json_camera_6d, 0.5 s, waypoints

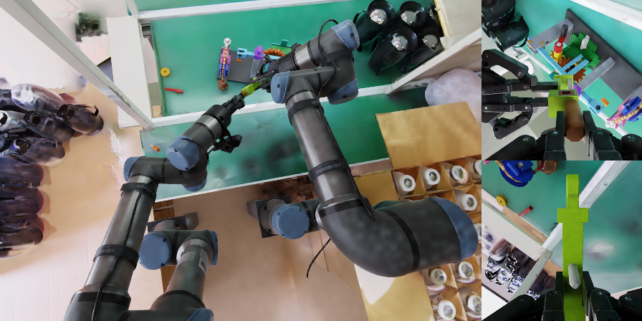R 53 -262 766, -72 17 67, 53 76 37, 18. L -8 -205 729, 45 -63 64, -73 16 67, 19. Camera 994, 8 -15 -99
{"right": {"position": [0.053, -0.262, 0.766], "rotation": [0.452, -0.622, 0.639, 0.530, 0.764, 0.369], "gripper": 0.018}, "left": {"position": [-0.008, -0.205, 0.729], "rotation": [0.523, 0.760, 0.386, -0.727, 0.161, 0.668], "gripper": 0.019}}

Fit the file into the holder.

{"right": {"position": [0.053, -0.262, 0.766], "rotation": [0.462, -0.614, 0.639, 0.528, 0.770, 0.359], "gripper": 0.000}, "left": {"position": [-0.008, -0.205, 0.729], "rotation": [0.521, 0.758, 0.392, -0.730, 0.158, 0.665], "gripper": 0.037}}
